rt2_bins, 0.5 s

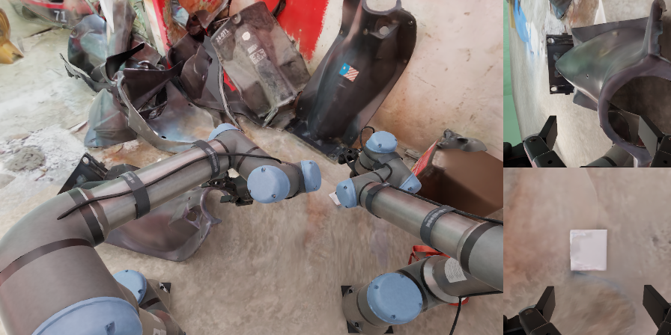R 379 -348 69, -1 0 -100, 45 -89 0, 87. L 264 141 269, 16 81 -57, -10 -56 -82, 81. Camera -134 40 980, 57 -2 -82, 1 -100 3

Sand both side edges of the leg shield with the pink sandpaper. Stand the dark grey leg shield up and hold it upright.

0 127 123 147 128 128 128 1 125 113 139 128 130 128 1
